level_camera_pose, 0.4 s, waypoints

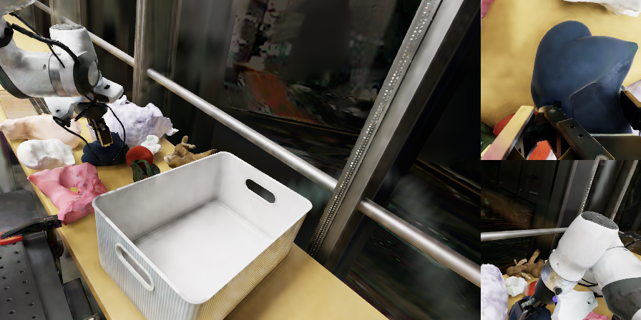R -324 475 805, 14 96 23, -63 -9 77, 63. Camera 538, 11 48 87, 98 -22 0
R419619451514596523437491577063

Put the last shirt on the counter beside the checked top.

R419618452514596524438490578086
